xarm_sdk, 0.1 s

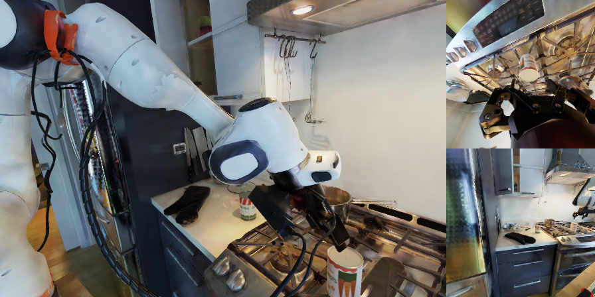R 457 -472 223, 32 -31 -90, 64 77 -4, 84. Camera -8 -572 552, 75 62 -24, 62 -78 -8
arm.set_servo_cartesian([457.3, -472.4, 223.2, -177.6, 26.2, 141.5])
arm.set_gripper_position(815)

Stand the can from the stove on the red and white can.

arm.set_servo_cartesian([460.9, -465.0, 215.4, -179.6, 24.8, 140.7])
arm.set_gripper_position(808)
